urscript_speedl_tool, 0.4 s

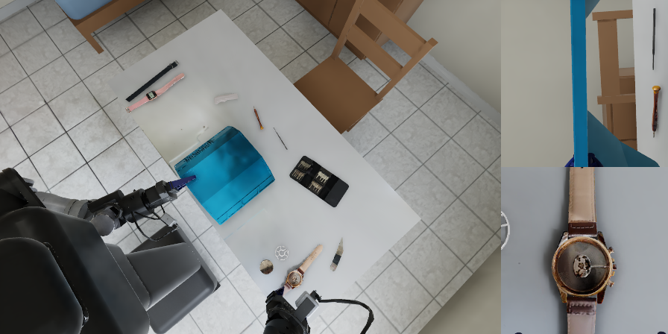R 117 790 -198, 32 88 35, 73 0 -69, 68. L -190 767 157, 91 3 41, -4 100 3, 5. Camera 892, -1 97 25, 100 1 0

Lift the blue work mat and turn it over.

speedl(in_tool([0.000, 0.000, 0.000, 0.00, 0.00, 0.00]), a=5) # right
rq_move(89) # right
speedl(in_tool([0.005, 0.006, 0.002, 0.01, -0.05, -0.07]), a=5) # left
rq_move(255) # left
